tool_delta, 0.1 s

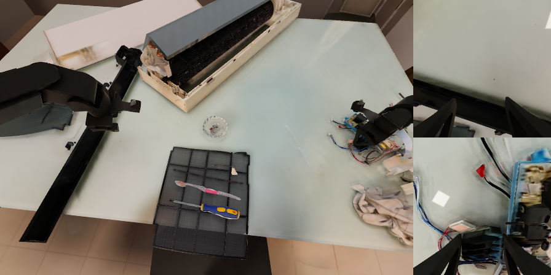R 545 558 316, -1 100 2, 84 0 54, 49. L -277 466 329, -1 98 22, 5 22 -97, 60. Base. Camera 582, 0 87 50, 100 0 0

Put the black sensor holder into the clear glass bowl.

R500499500500500500490 L500500500500500500501 B500500500
